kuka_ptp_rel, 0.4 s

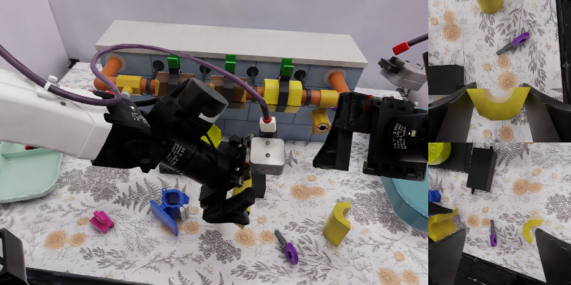R joints 26 48 48 -42 -1 21, 214 -180 194, 66 34 -67, 21 -94 -26, 93. L joints -54 83 46 -3 26 29, 175 -38 114, 5 -82 -57, -99 3 -12, 61. Camera -113 2 519, 72 5 -69, 11 -99 4

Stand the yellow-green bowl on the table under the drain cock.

R: PTP_REL {A1 -0.17, A2 -0.06, A3 -0.10, A4 0.18, A5 0.04, A6 0.24}
L: PTP_REL {A1 -9.35, A2 7.38, A3 13.77, A4 -24.30, A5 -12.93, A6 22.05}
L: GRIP(21.2)
